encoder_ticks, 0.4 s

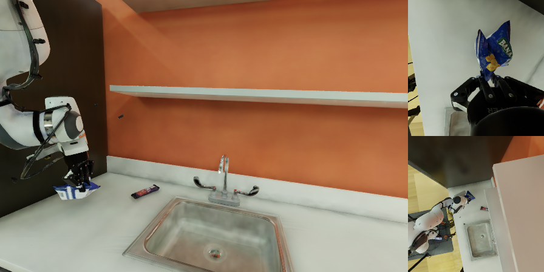R joints 36 21 -5 -129 -11 158 115, 508 288 219, 18 -1 -98, 95 25 18, 25. Camera 23 -325 549, 95 27 -16, 28 -96 5
2453,2285,1987,585,1917,3843,3352,25

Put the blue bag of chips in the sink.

2431,2237,1997,563,1934,3806,3312,25
